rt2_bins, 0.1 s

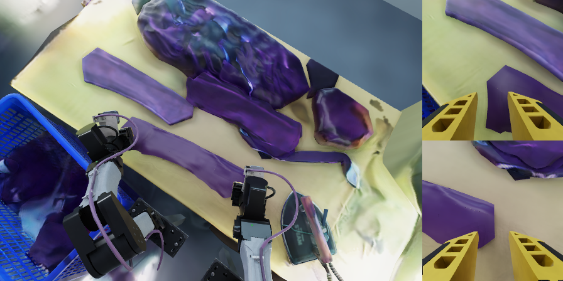R 279 -5 54, 47 25 -84, 46 -89 0, 38. L 175 451 56, 50 48 -72, 70 -71 1, 38. Camera 150 46 888, 21 15 -96, 59 -81 0

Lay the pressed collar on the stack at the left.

0 130 130 123 128 128 128 153 129 130 123 128 128 128 154
